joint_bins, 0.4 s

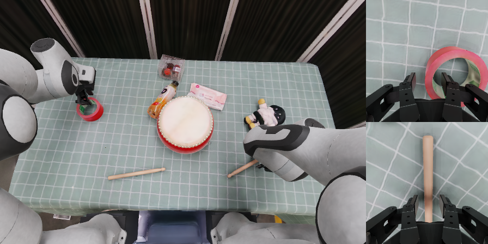R joints 9 -2 -32 -169 15 160 -19, 266 -361 33, -7 14 -99, -90 -45 0, 35. L joints 6 25 5 -124 -4 149 57, 553 367 50, 0 1 -100, -100 -5 0, 42. Camera 116 -46 848, 37 -1 -93, -1 -100 1

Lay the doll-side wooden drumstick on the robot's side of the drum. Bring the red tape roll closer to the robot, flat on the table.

133 139 133 130 158 134 107 107 128 132 127 128 127 132 128 127
